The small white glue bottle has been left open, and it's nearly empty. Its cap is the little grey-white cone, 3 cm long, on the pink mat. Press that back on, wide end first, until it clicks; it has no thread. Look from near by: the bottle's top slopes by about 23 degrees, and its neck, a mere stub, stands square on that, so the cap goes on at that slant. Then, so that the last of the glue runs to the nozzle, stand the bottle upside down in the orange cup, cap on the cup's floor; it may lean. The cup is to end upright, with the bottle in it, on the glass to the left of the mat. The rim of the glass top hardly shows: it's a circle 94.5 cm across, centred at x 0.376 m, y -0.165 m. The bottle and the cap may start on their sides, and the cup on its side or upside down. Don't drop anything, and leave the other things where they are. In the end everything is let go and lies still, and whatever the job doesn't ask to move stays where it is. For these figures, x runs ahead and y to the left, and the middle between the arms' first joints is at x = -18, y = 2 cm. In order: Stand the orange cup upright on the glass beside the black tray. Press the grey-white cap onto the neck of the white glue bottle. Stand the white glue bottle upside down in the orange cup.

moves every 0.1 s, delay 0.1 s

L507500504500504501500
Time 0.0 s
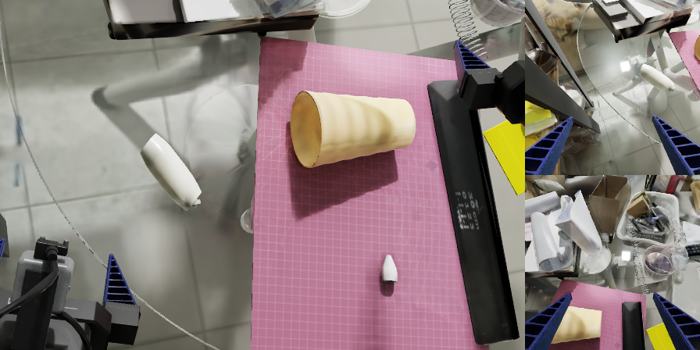C572 R606675327487561578599501516104e617668223 L496703275509559581599502488103e486641157

L515500508500508501500
L529501515501516502500
L538502519501521504500
L548501525501526505500
L555500529502530505500
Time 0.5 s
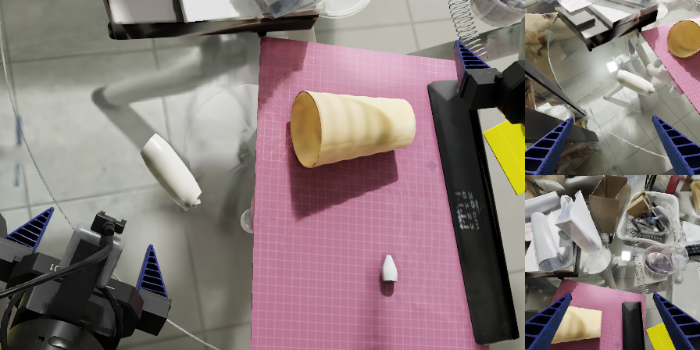C572 R606675327487561578599501516104e617668223 L510704281526559576593507463103e475647168

L557500531502531505500
L556501530502531506500
L556500531502532506500
L556501531502532506500
L554501532502531506500
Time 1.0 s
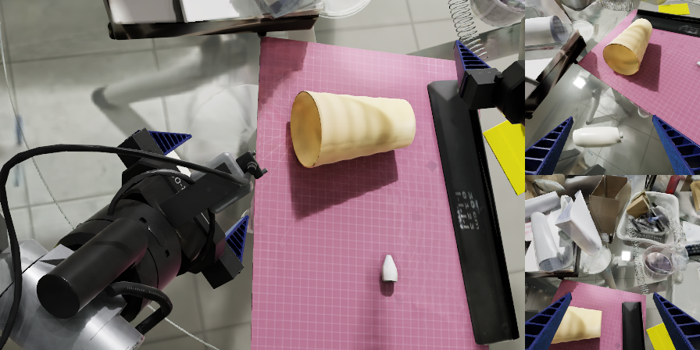C572 R606675327487561578599501516104e617668223 L540705296559562552556515418103e459656209

L553502531502530506500
L545503528502525505500
L539504524501521504500
L525509515501511503500
L515510510
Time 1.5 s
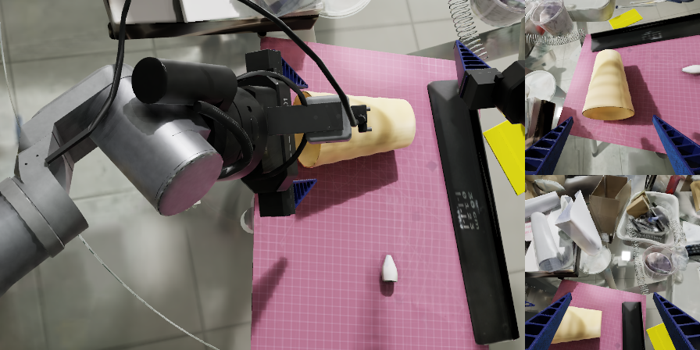C572 R606675327487561578599501516104e617668223 L564706309572566522512520403103e468651246

L506509501
L502501501e500496505
Le498496504
hold
hold
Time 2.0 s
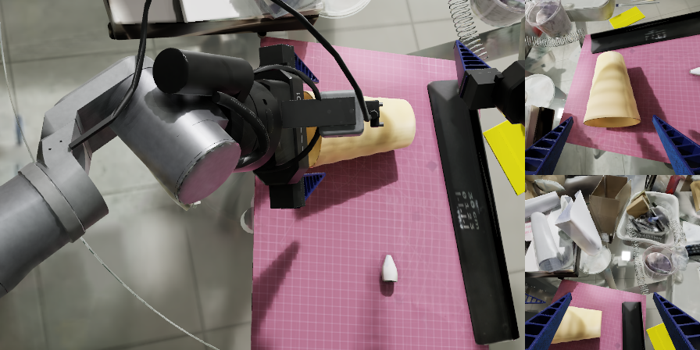C572 R606675327487561578599501516104e617668223 L567708311571566522511520403103e471651250

hold
L507506502
L514511505
L522518507499499500500
L526523510
L523522507
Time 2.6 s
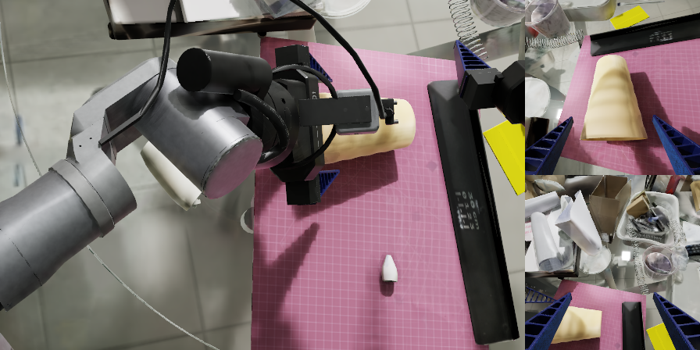C572 R606675327487561578599501516104e617668223 L574714313572566522512520403103e478653252

L516518506
L513514505e513496509
L512512504e511494511
L505507502501500501460
L501503500500500500460
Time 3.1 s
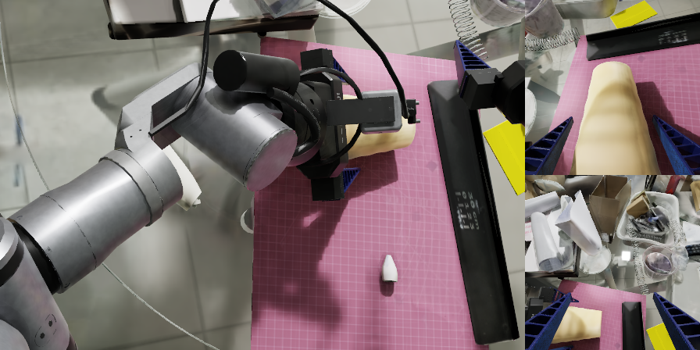C572 R606675327487561578599501516104e617668223 L582721316571566522512520403096e488652256

L500500500500500500460
L499501501500499500460
L499500501500500500460
L500500500500500500460
hold
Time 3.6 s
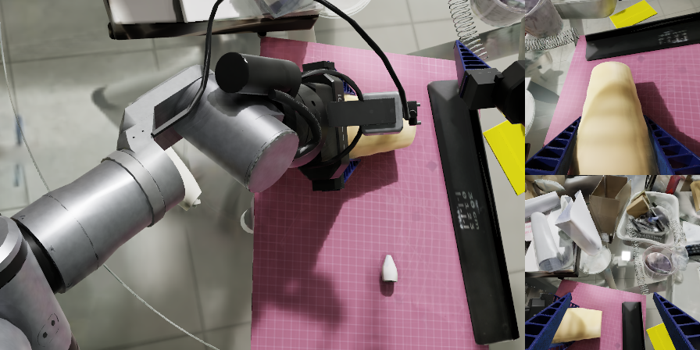C572 R606675327487561578599501516104e617668223 L582721316572566522512520403079e488652256

hold
hold
hold
L500491500
L499482500
L492473502503504507490
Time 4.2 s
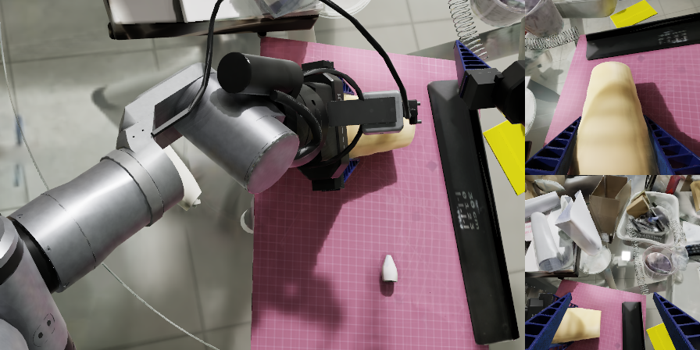C572 R606675327487561578599501516104e617668223 L581720315571567522513519403079e487651257

L483470504505507515490
L476476506508511522490
L470487506509514527490
L466492507509514529490
L466491508509514529490
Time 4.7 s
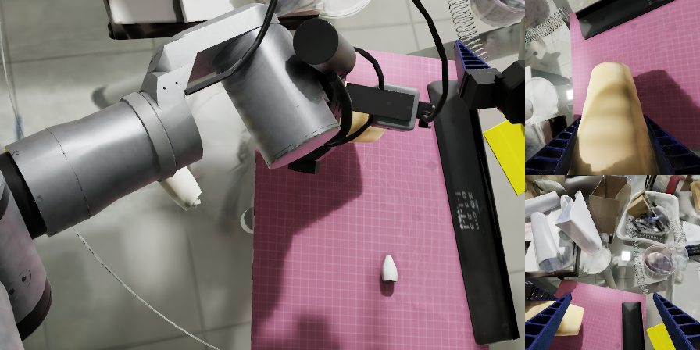C572 R606675327487561578599501516104e617668223 L568711317545587520487529405079e485640266

L466492507508514529490
L466492507509514529490
L466494507509514530490
L466494506508514530490
L466494507508514529490
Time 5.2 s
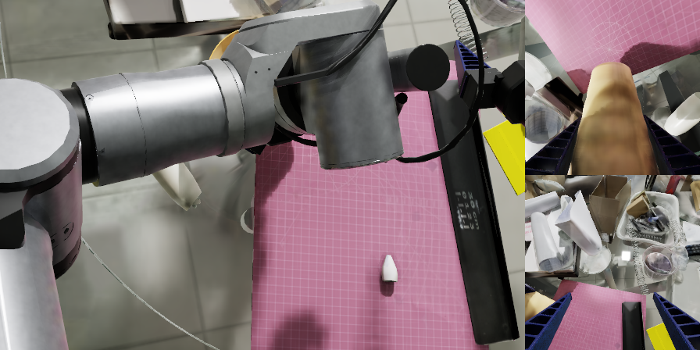C572 R606675327487561578599501516104e617668223 L549708321499596528448523418079e493629274

L465494508509514529490
L468496506508512527490
L471498505507511525490
L482506504504507515490e515494501
L494514501501503506490e512496501
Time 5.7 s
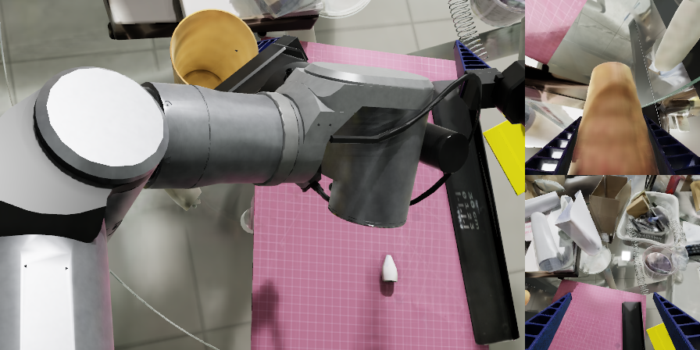C572 R606675327487561578599501516104e617668223 L532706323464582544425502434079e501625276

L498507502
L500502500
hold
hold
L501507500
L501513500
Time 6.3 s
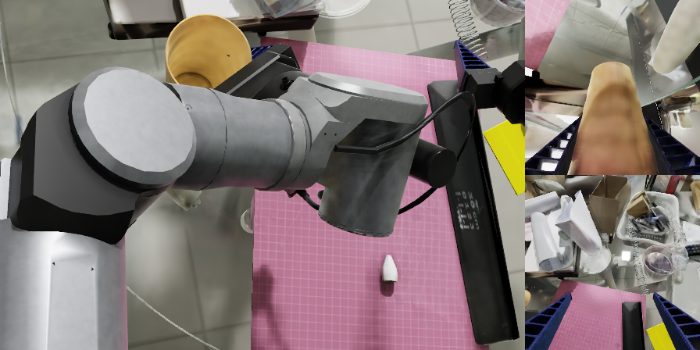C572 R606675327487561578599501516104e617668223 L531709324461580545424500435079e504625276

L500514499
L500511499
L500506499501500500525
L500502499501500500525e503497501
L501501499500500500521e503495502
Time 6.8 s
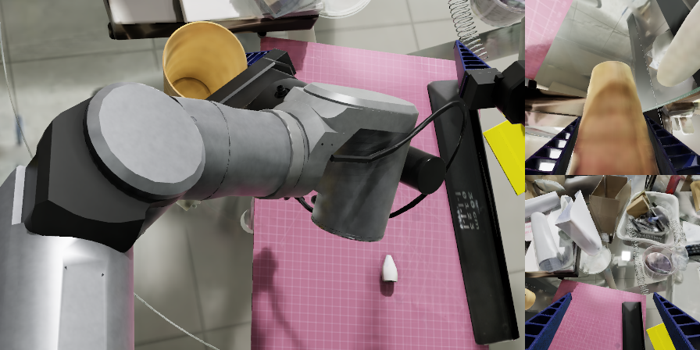C572 R606675327487561578599501516104e617668223 L531714324461580546424500435091e505627275

hold
hold
hold
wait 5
R498505494495501500460 L503493497
R496511489490501499460 L506487493
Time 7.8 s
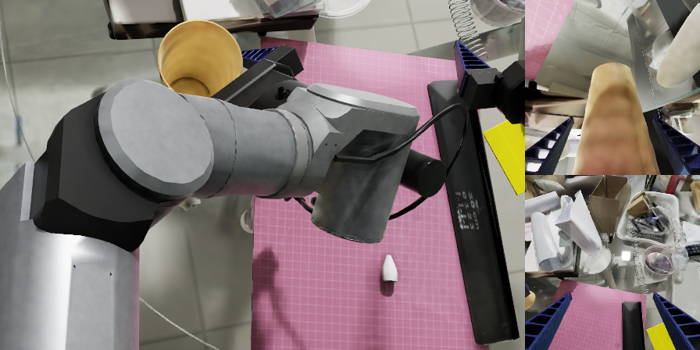C572 R606675326487562577599502515097e618667225 L531714323461580546424500435102e506626276

R491519480481501499460e515493527 L512476487
R490527472473502499473e518490536 L515467482
R488531467468502497485 L516467473498502498500
R485535462464503497494 L514472466497502497500e500476507
R494545451456504494500e568431563 L500500460493504495467e487486505
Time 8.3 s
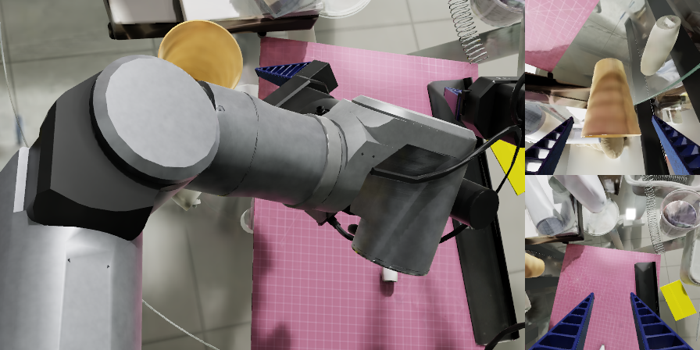C572 R599686315488587548599508511047e629660240 L538701313462582544424500435102e506621277

R498548447453505493500e527445557 L486525459490506494467
R498542455458505493500e493468544 L479533461489505495480
R491538459461504495500 L486529466491504495500
R490534464466504497500 L490522484496502497500
R492530468471504497500 L493518498
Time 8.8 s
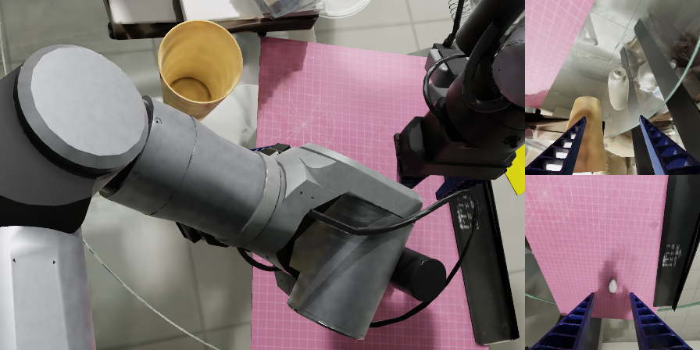C572 R594708290497597475600503500047e637642263 L533712295474590534419499441070e496621278

R497524478483503497500 L496509503
R500519487494501498500 L497503501
R500510495e503496502
R500504497e504494503
R503500502
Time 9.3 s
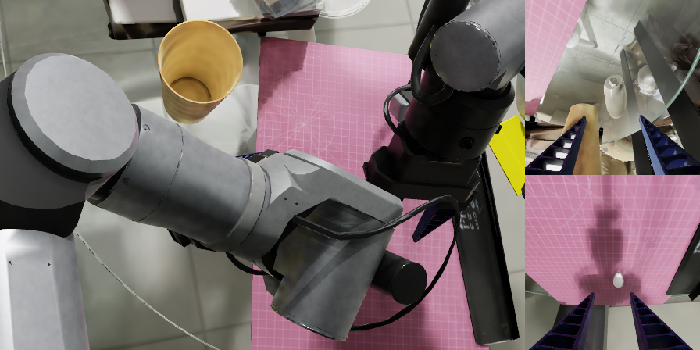C572 R592717281498589455600500497047e629642267 L532715295474591534419499441070e494623277

hold
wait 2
L500506497501500501500
L500511493503499503500
L497519497502499502500
L494524505
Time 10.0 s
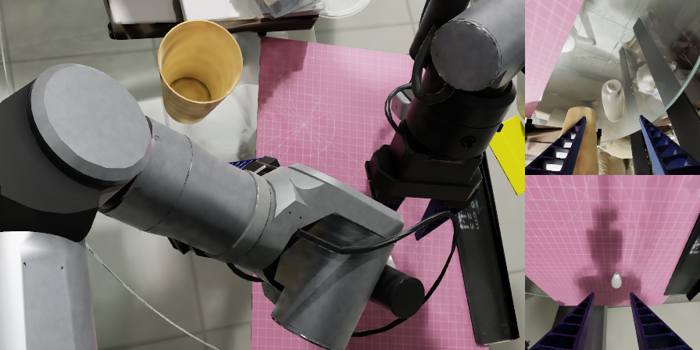C572 R593717281499589455600500497047e629641267 L531718294473589536419499441070e496625276

L491522508
L494518506
L496514505e495516492
L496512505e494517492
L497507501500499500460
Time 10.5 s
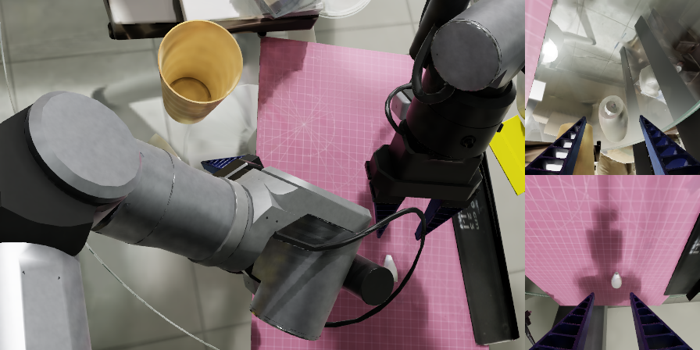C572 R593717281499589455600500497047e629641267 L528728297472589536419499441070e495631273

L500502501500500500460
L501500500500500500460
L501500500500499500463
L501500499500499500466
L501500499500500500466
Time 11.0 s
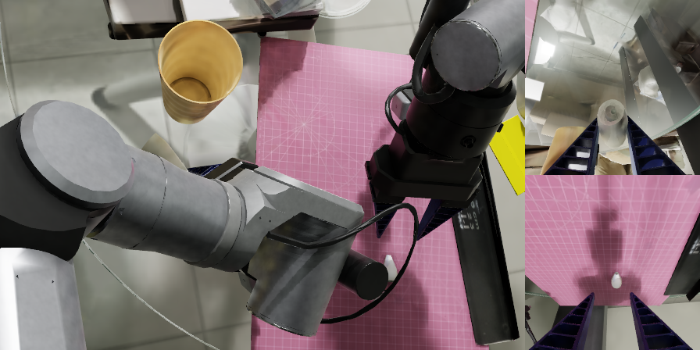C572 R593717281499589455600500497047e629641267 L528729298472589536420498441034e494633273

L501500499500500500466
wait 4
L500491500
L500482500
L504467501499497494490
L509456499498493489490
L516451498496488481490
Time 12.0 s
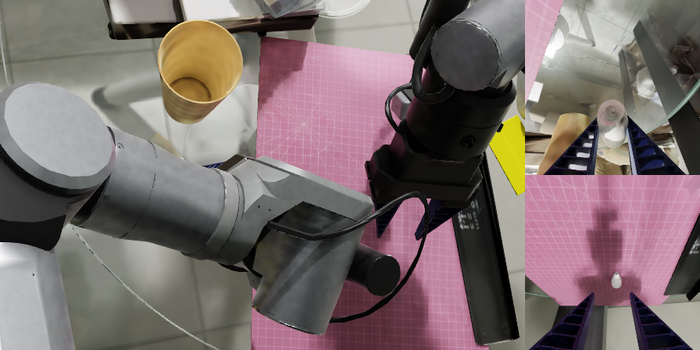C572 R593717281499589455600500497047e629641267 L529720296475591533422501437034e490628274

L522453494494485475490
L522461495495484473490
L522470493494484473490e460499486
L520479492493483473490e461507481
L521483493494482473490
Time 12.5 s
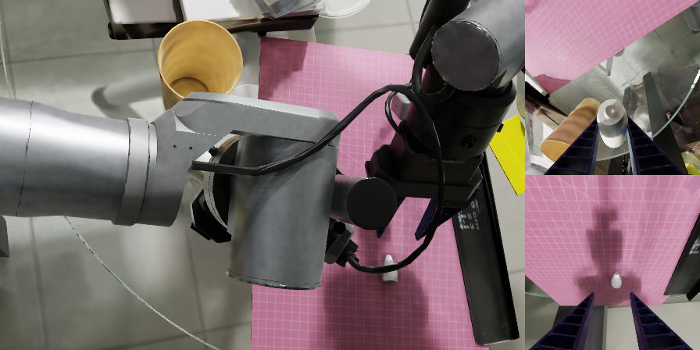C572 R593717281499589455600500497047e629641267 L539700293511597521450524417034e471621271

L520488492493483473490
L520490492493484473490
L518494492493483474490
L519497492493483474490
L519502492493483474490
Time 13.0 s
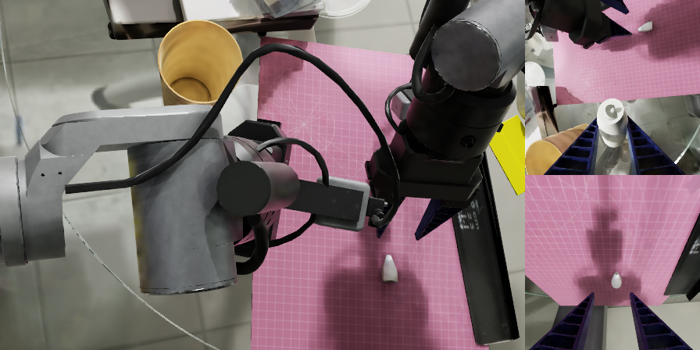C572 R593717281499589455600500497047e629641267 L551695290551583521493528404034e455628256

L518506492493483474490
L517515491493483473490e493539448
L517524491492482474490e502543444
L515531492492483477490
L514532494493486478490
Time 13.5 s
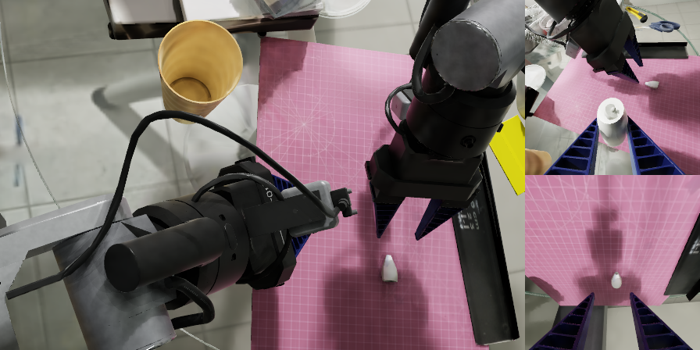C572 R593717281499589455600500497047e629641267 L562701286578553533533510406034e451645234

L505529496496491488490
L499525498498497497490
L500511501
L500504501
hold
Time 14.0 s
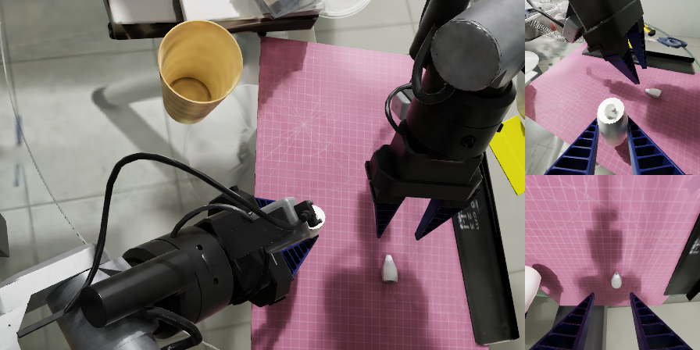C572 R593717281499589455600500497047e629642267 L564712285581543539544499410034e456653226

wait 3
R502505496500504500500 L500505501
R505509492500507500500 L499511500501500499490
R505515488499507500500 L499513500
R502519487500505501500e511500494 L499511500
R501519488e509498498 L500505501
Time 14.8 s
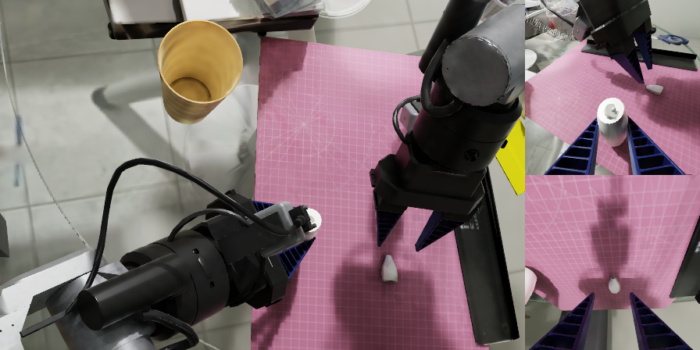C572 R594722278495589455599500489047e632643264 L564715285582542540544500410034e456653226

R503517490 L500502500
R498513493
R499512493
R500507495499500500460
R500503497499500500460e500497502
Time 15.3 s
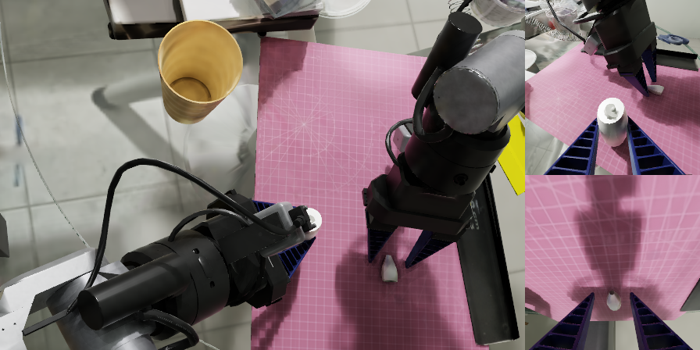C572 R594729275494589456599501488039e634644263 L564716285582541540543500410034e457653227

R499501499500500500468e501497503
R501500501500500499482
R500500500500500499482
R500500499500500500482
hold
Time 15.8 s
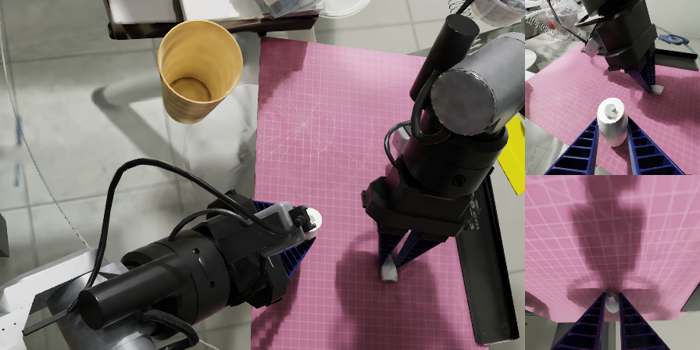C572 R594729274494589455599500487018e634643264 L564716285582541540543500410034e457653227

hold
hold
hold
R500490500
R500481500
R496470502507497502490
